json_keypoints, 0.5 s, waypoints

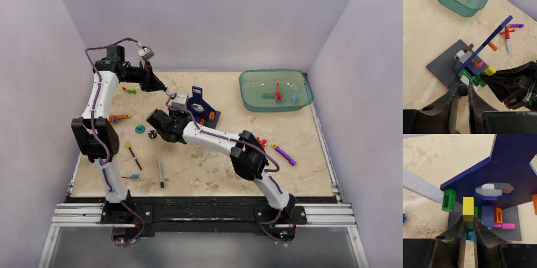R 391 80 157, 91 -27 -31, -27 -96 2, 10. L 452 167 255, 24 -90 -35, -87 -36 34, 13. Camera -155 12 954, 48 0 -87, 0 -100 0
{"right": {"points": [281.0, 111.9, 193.7, 394.7, 94.3, 156.5, 386.6, 65.5, 157.2]}, "left": {"points": [424.0, 275.7, 297.5, 438.0, 161.1, 260.7, 466.5, 173.0, 249.4]}}

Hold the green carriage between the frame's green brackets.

{"right": {"points": [301.6, 111.2, 185.8, 415.1, 85.2, 155.0, 408.9, 66.2, 154.8]}, "left": {"points": [424.1, 275.7, 297.3, 443.7, 163.5, 258.3, 461.0, 170.7, 251.4]}}
